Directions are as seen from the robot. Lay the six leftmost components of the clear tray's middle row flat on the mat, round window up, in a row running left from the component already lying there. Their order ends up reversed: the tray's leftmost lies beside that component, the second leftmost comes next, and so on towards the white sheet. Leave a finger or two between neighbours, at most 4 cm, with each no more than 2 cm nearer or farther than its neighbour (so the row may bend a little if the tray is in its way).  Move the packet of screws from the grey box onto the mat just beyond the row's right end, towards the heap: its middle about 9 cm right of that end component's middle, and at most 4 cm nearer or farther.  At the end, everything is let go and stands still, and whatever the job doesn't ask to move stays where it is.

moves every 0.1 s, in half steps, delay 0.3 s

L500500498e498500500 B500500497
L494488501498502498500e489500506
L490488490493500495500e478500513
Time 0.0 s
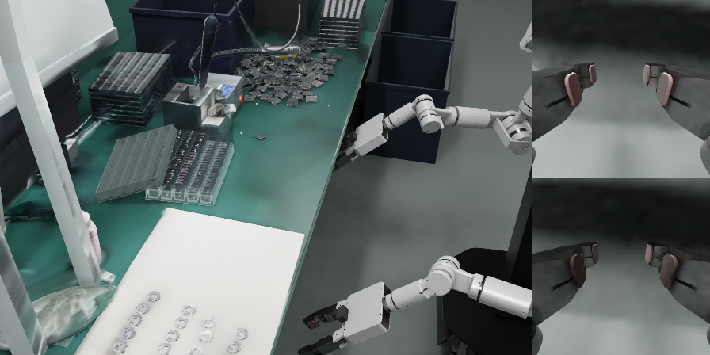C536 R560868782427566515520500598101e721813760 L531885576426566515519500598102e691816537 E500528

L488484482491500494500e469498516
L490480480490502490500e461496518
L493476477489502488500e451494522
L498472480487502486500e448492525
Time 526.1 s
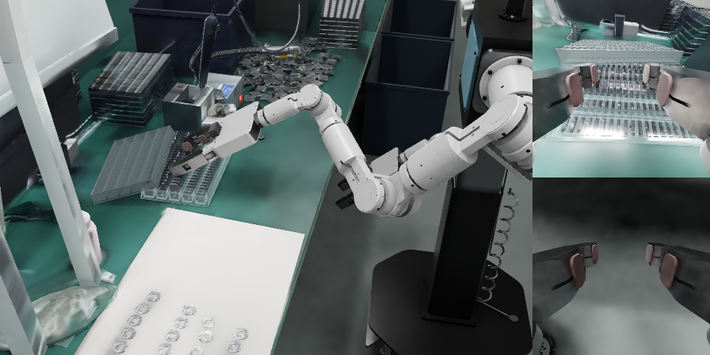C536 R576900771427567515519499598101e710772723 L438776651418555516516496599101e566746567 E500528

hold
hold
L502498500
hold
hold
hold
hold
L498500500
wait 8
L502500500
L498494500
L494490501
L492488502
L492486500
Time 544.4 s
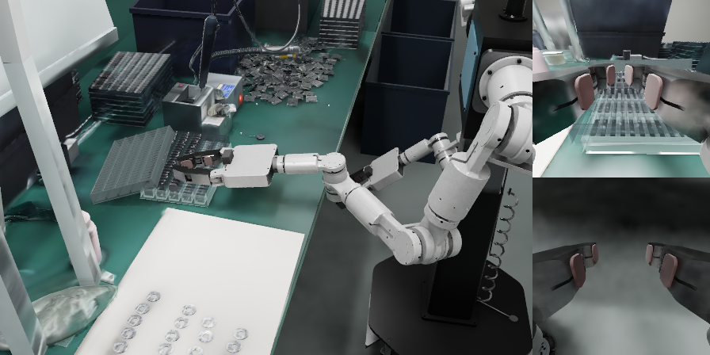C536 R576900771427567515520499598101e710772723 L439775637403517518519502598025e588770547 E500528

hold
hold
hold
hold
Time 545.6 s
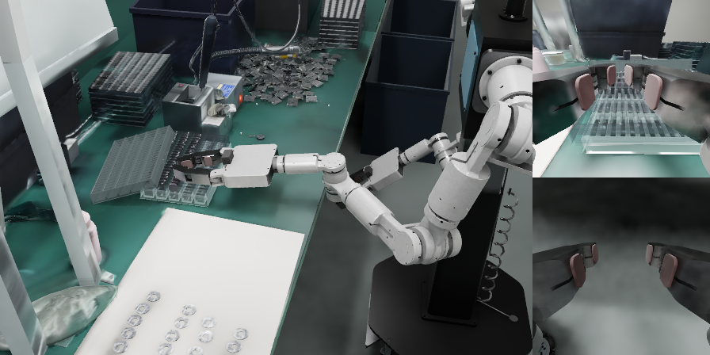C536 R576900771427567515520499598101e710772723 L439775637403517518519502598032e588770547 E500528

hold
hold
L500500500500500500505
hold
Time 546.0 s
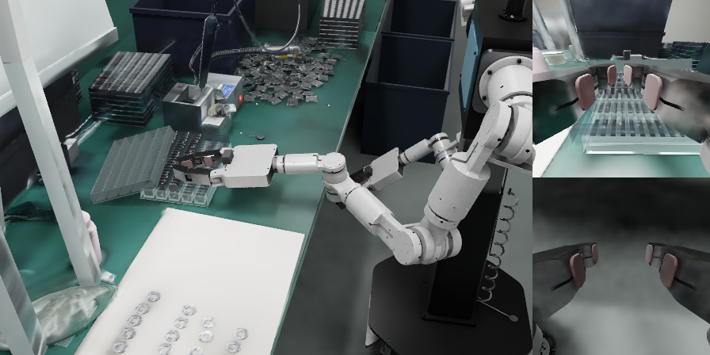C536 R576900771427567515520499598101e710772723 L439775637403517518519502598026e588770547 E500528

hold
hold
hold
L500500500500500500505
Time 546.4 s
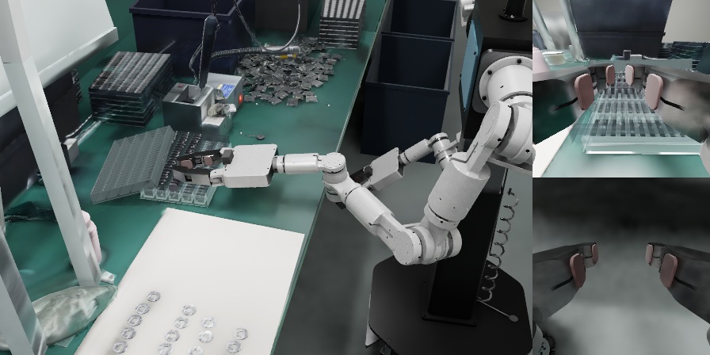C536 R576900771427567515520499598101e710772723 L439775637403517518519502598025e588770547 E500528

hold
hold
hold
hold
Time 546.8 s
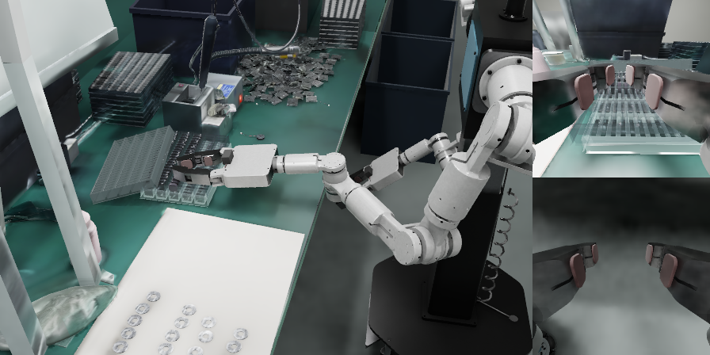C536 R576900771427567515520499598101e710772723 L439775637403517518519502598032e588770547 E500528

L500498500500500500506
L500500500500502500505
hold
hold
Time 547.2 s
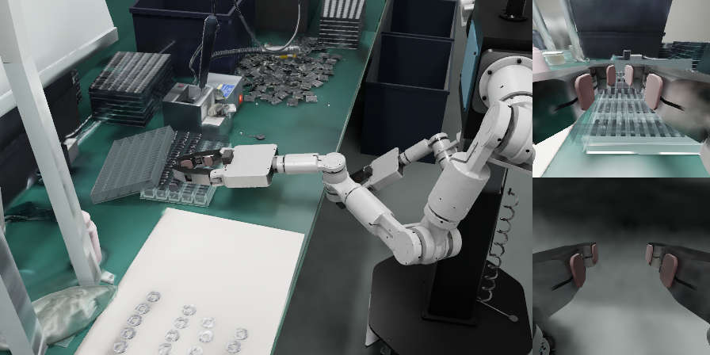C536 R576900771427567515520499598101e710772723 L439775637403517518519502598033e588769547 E500528

L500500498
L498500498
L498504498500500500505
L500506498
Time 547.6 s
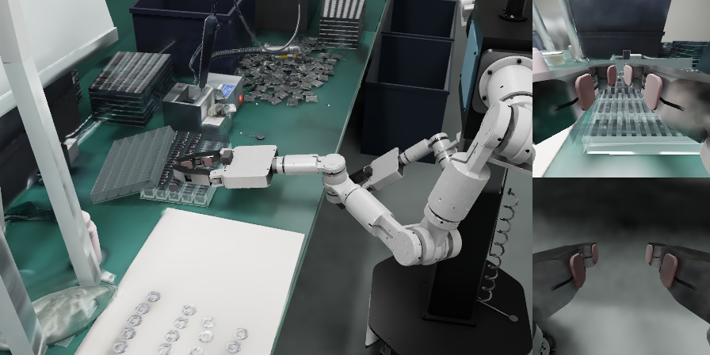C536 R576900771427567515520499598101e710772723 L438775637403517519519503598026e588769547 E500528

L500504500
L498504498
L498504500
L498504500500500500505
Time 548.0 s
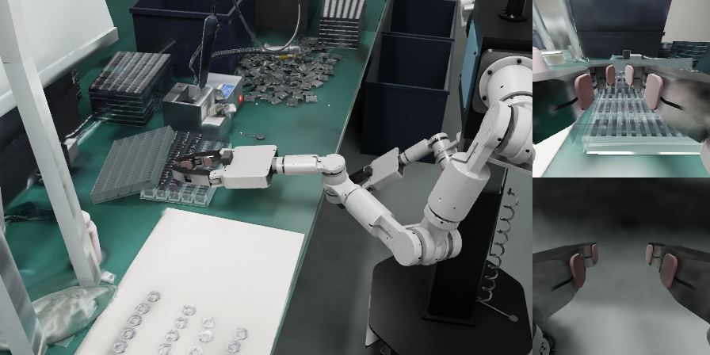C536 R576900771427567515520499598101e710772723 L438775637403517519519503598025e588770547 E500528

L500504500
L500506498
L498504498
L500504500500500500505
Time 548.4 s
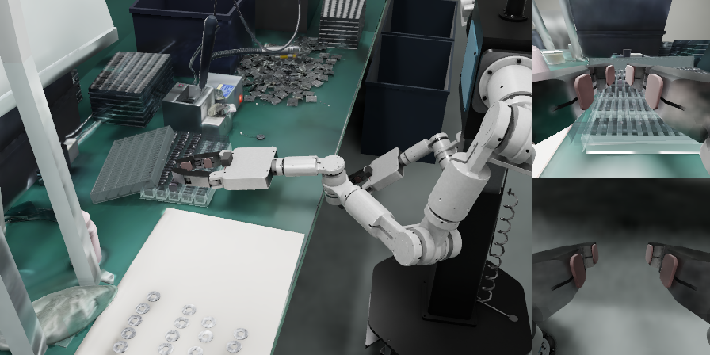C536 R576900771427567515520499598101e710772723 L438776637403517519519503598029e588770547 E500528

L500502500500500500505
hold
hold
hold
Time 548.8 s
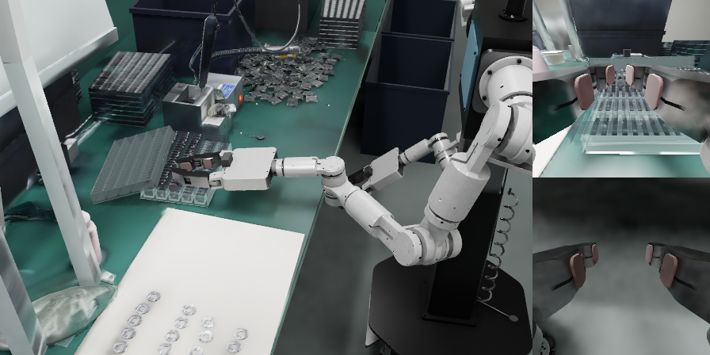C536 R576900771427567515520499598101e710772723 L438777637403516518519503598032e588770547 E500528

L498498500500500500505
L498496500
L500496500
hold
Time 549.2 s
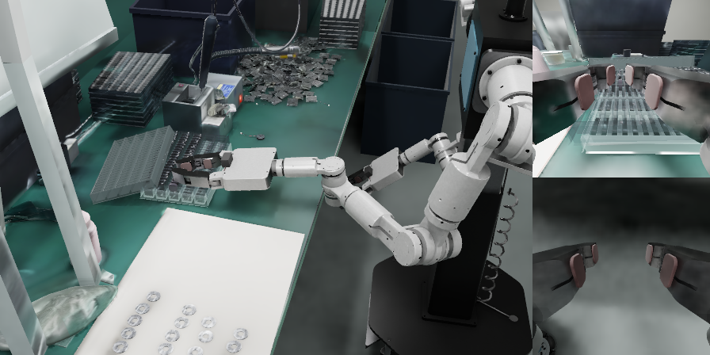C536 R576900771427567515520499598101e710772723 L438777637403516519519503598031e588770547 E500528

hold
hold
hold
hold
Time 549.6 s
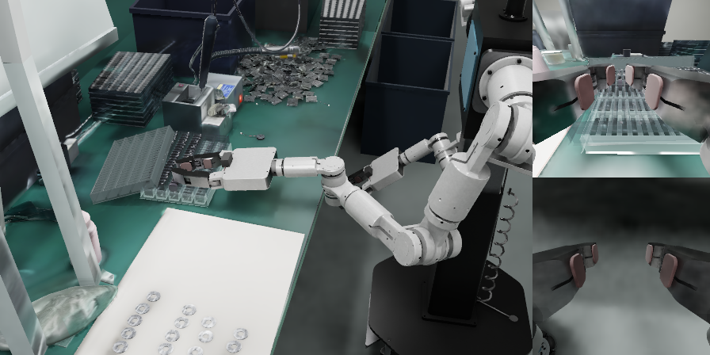C536 R576900771427567515520499598101e710772723 L438777637403517519519503598031e588770547 E500528

hold
hold
hold
hold
L500498500500500500505
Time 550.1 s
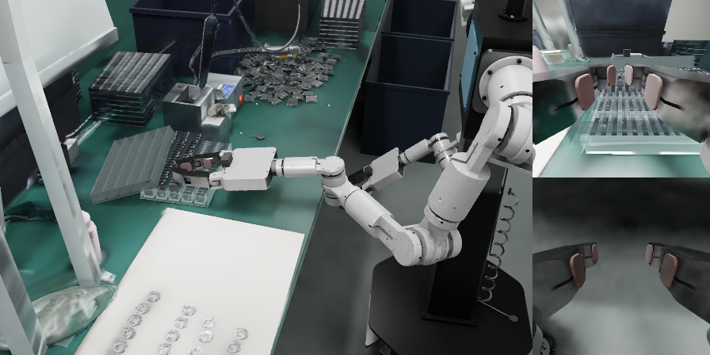C536 R576900771427567515520499598101e710772723 L438777637403517519519503598027e588770547 E500528

L500500500500500500505
hold
hold
hold
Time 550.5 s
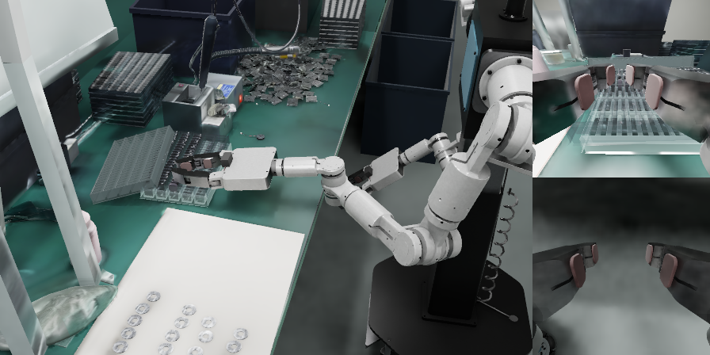C536 R576900771427567515520499598101e710772723 L438777637403517519519503598032e588770547 E500528

hold
L500498500500500500505
hold
hold
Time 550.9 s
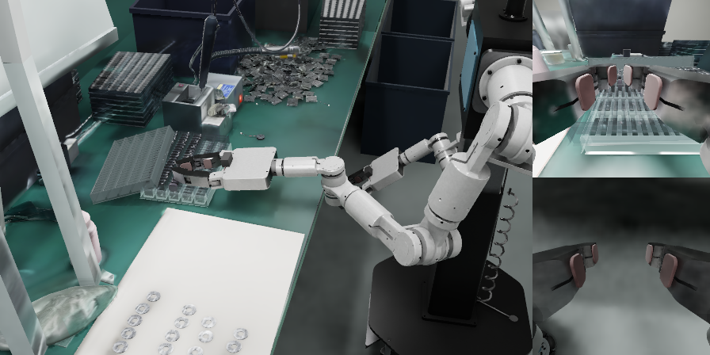C536 R576900771427567515520499598101e710772723 L438777637403517519519503598031e588770547 E500528

hold
hold
L500500500500500500505
hold
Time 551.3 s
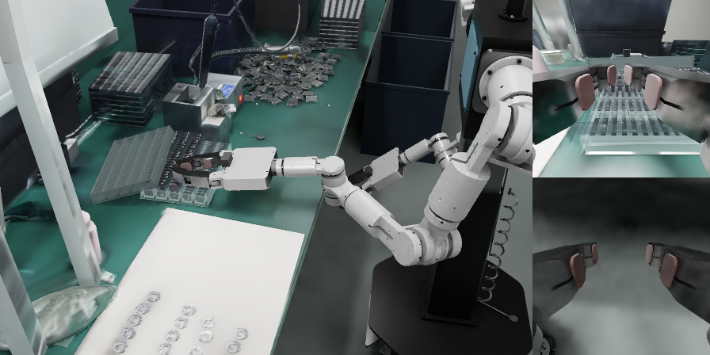C536 R576900771427567515520499598101e710772723 L438777637403517519520503598026e588770547 E500528

hold
hold
hold
hold
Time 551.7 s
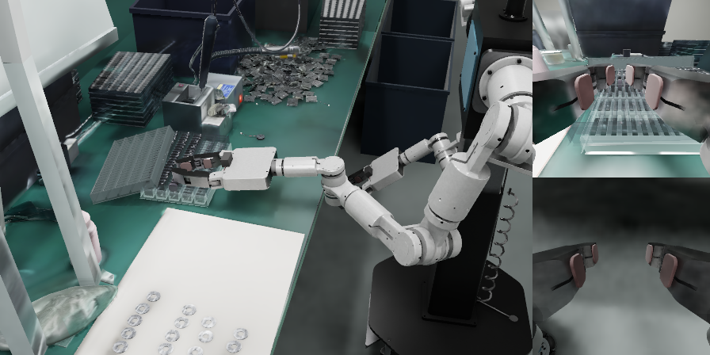C536 R576900771427567515520499598101e710772723 L438777637403517519520503598032e588770547 E500528

hold
L500500500500500500505
L500500500500500500505
hold
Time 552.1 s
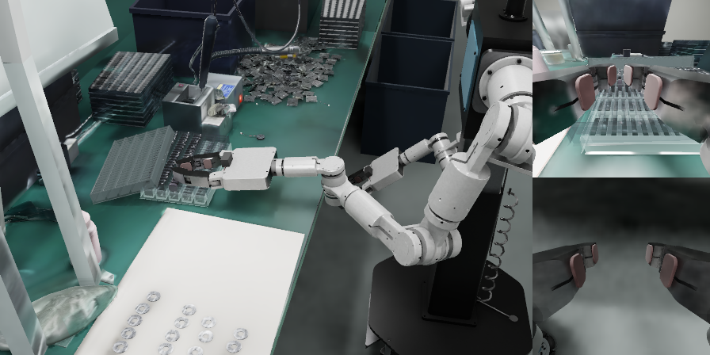C536 R576900771427567515520499598101e710772723 L438777637403517519520503598029e588770547 E500528

hold
hold
L500500500500500500505
L500500500500500500505
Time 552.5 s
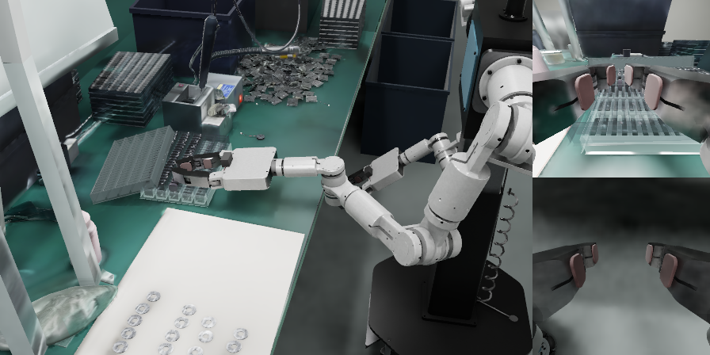C536 R576900771427567515520499598101e710772723 L438777637403517519519503598025e588770547 E500528

hold
hold
hold
hold
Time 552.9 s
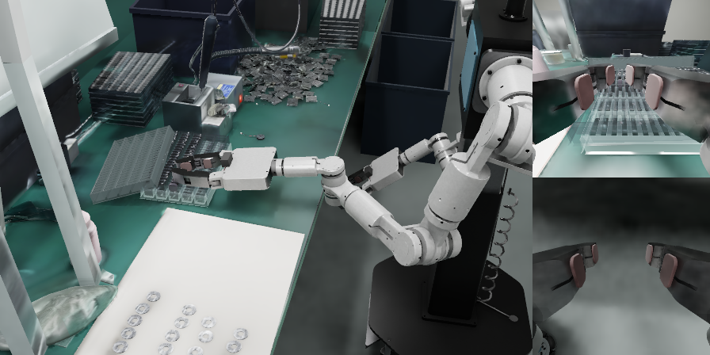C536 R576900771427567515520499598101e710772723 L438777637403517519519503598027e588770547 E500528

L500500500500500500505
hold
hold
hold
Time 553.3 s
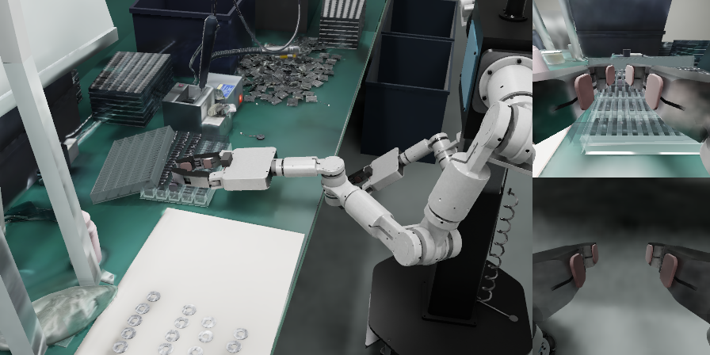C536 R576900771427567515520499598101e710772723 L438777637403517519519503598032e588770547 E500528

hold
L500498500500500500505
hold
hold
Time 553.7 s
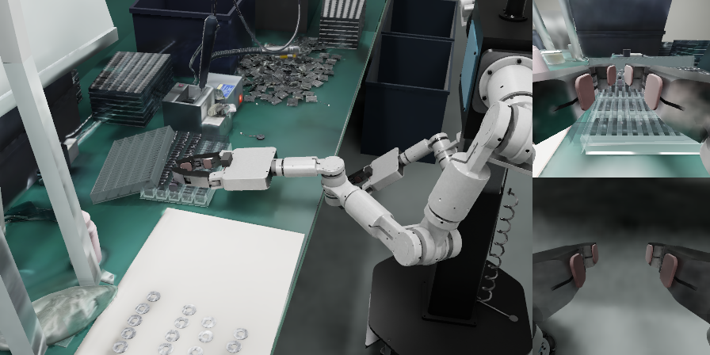C536 R576900771427567515520499598101e710772723 L438777637403517519519503598033e588770547 E500528

hold
L500500500500500500505
L498502500500500500505
L498500500500500500490
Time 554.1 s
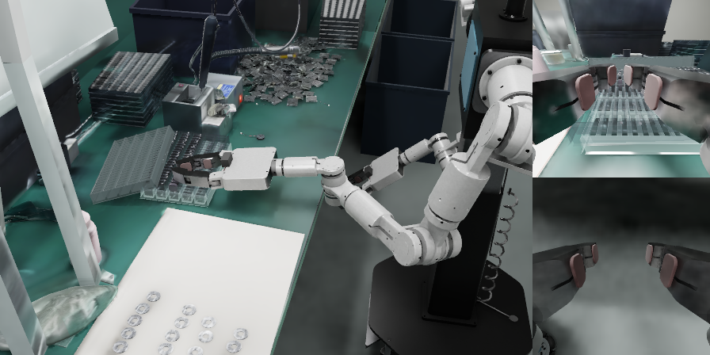C536 R576900771427567515520499598101e710772723 L438777637403517519519503598027e588770547 E500528

L500500500500500500489
hold
L498500500
hold
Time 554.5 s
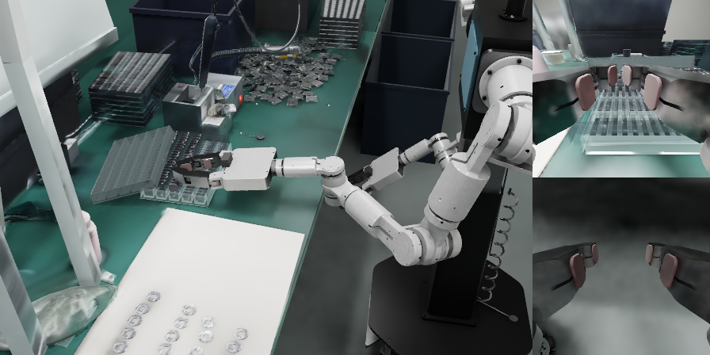C536 R576900771427567515520499598101e710772723 L438777637403517519519503598019e588770547 E500528

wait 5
L500500500500500500510
L502502502500500500510
hold
hold
L498500500
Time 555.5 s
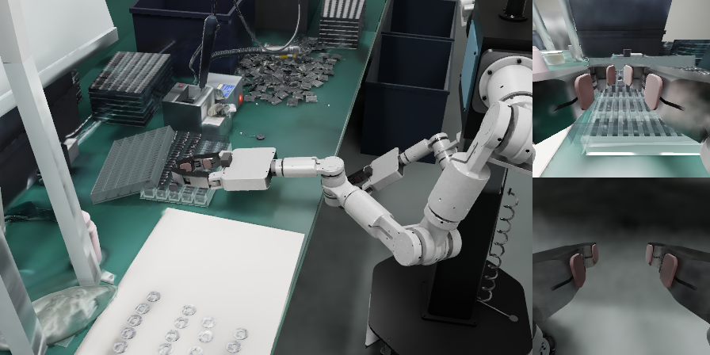C536 R576900771427567515520499598101e710772723 L438777636403517518519503598030e588769547 E500528

L496500501
L496500501
L496500501
hold
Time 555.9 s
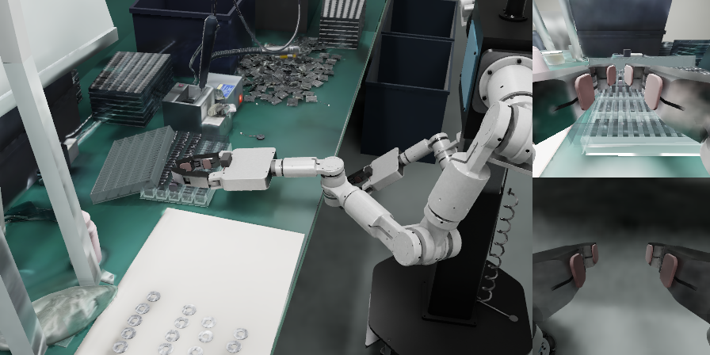C536 R576900771427567515520499598101e710772723 L437777637403516518519503598029e588769547 E500528

L498500500
L498498500
hold
hold
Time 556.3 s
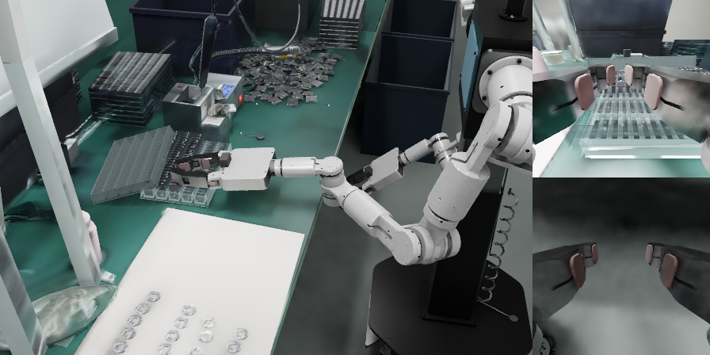C536 R576900771427567515520499598101e710772723 L437777637403516518519503598027e588769547 E500528

hold
hold
hold
hold
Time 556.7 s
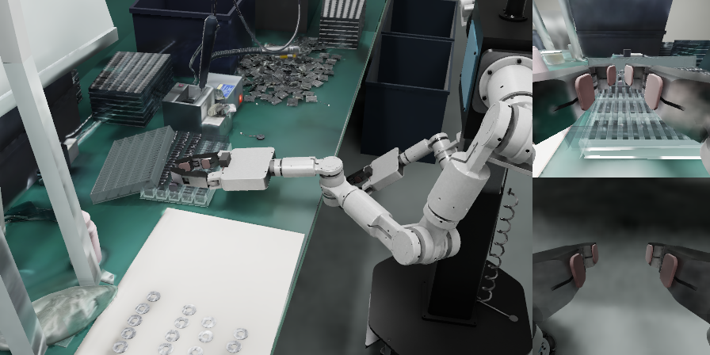C536 R576900771427567515520499598101e710772723 L437777637403517518519503598030e588769547 E500528

hold
hold
L500498500500500500505
hold
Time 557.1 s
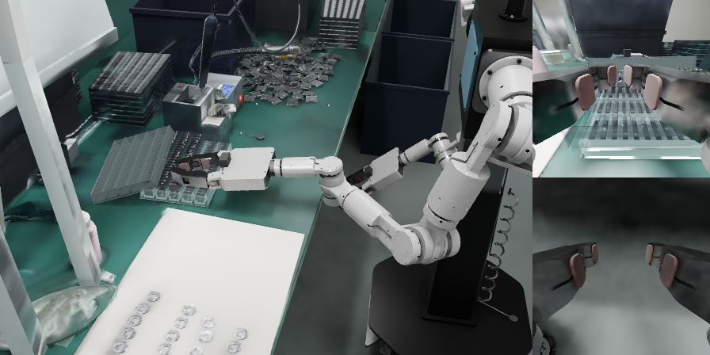C536 R576900771427567515520499598101e710772723 L437777637403517519519503598024e588769547 E500528

hold
hold
hold
L500500500500500500505
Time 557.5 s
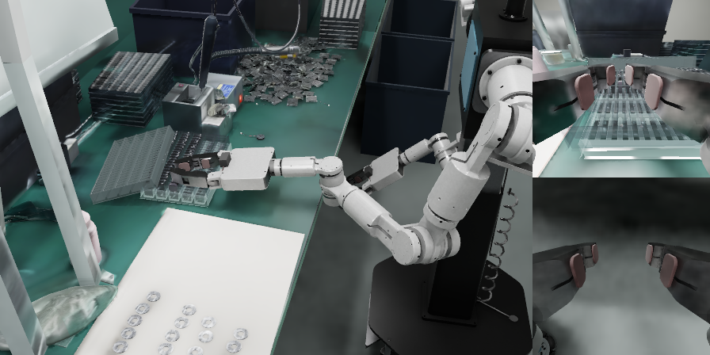C536 R576900771427567515520499598101e710772723 L437777637403517519519503598025e588769547 E500528

hold
hold
hold
hold
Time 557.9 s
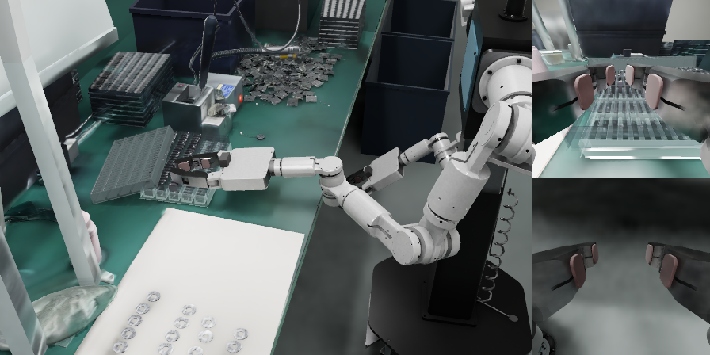C536 R576900771427567515520499598101e710772723 L437777637403517519519503598032e588769547 E500528

hold
L500500500500500500505
hold
hold
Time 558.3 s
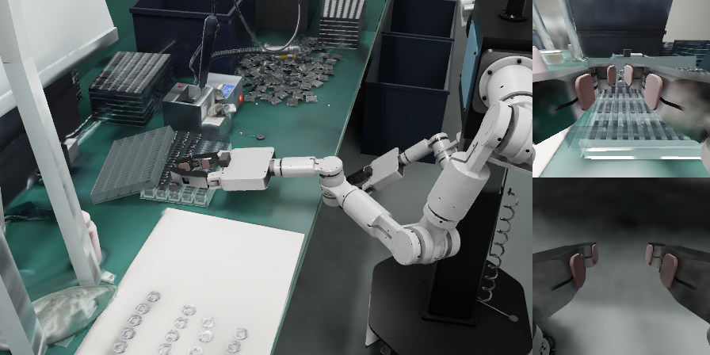C536 R576900771427567515520499598101e710772723 L437777637403517519519503598032e588769547 E500528

hold
hold
L500500502500500500505
hold
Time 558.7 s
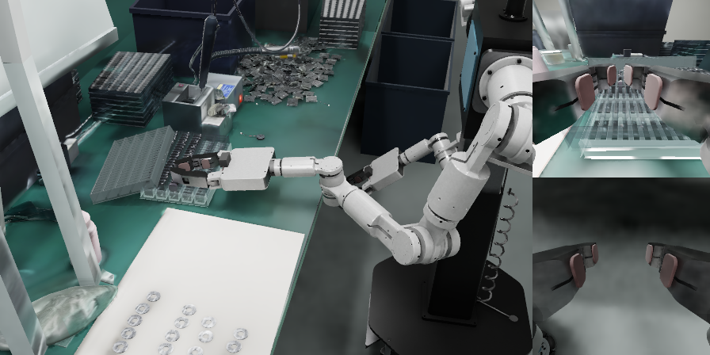C536 R576900771427567515520499598101e710772723 L437777637403517519519503598024e588769547 E500528

hold
hold
hold
hold
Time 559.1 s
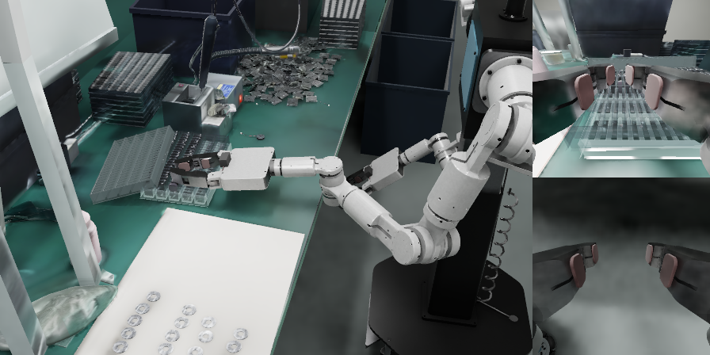C536 R576900771427567515520499598101e710772723 L437777637403517518519503598026e588769547 E500528

L500498498500500500505
L500498500
hold
hold
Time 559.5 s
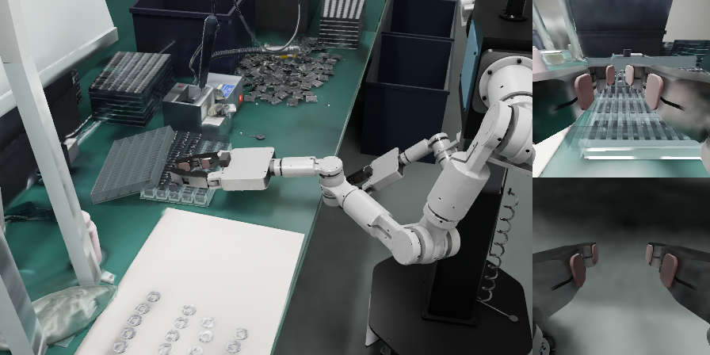C536 R576900771427567515520499598101e710772723 L437777637403517518519503598031e588769547 E500528

hold
L500500500500500500505
hold
hold
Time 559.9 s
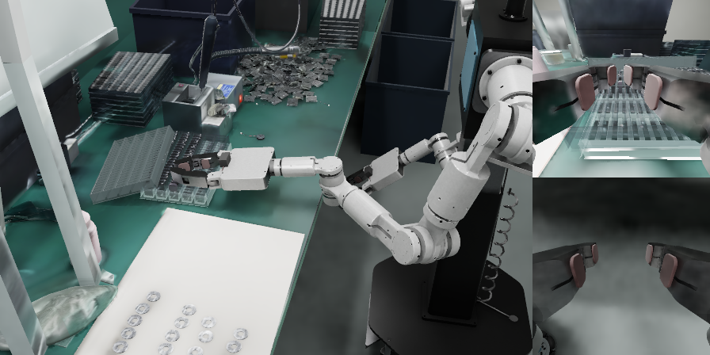C536 R576900771427567515520499598101e710772723 L437777637403517518519503598032e588769547 E500528

hold
hold
L500500500500500500505
hold
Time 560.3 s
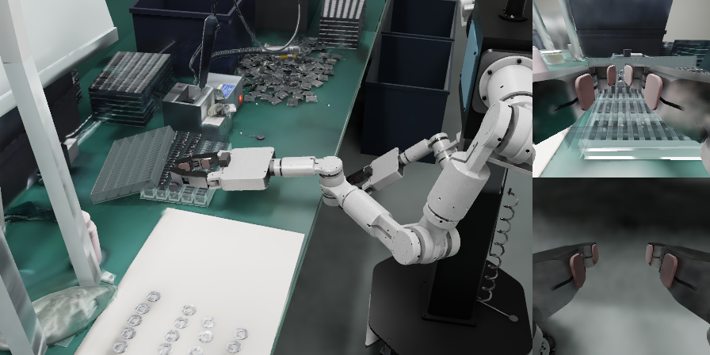C536 R576900771427567515520499598101e710772723 L437777637403517518519503598024e588769547 E500528

hold
hold
hold
hold
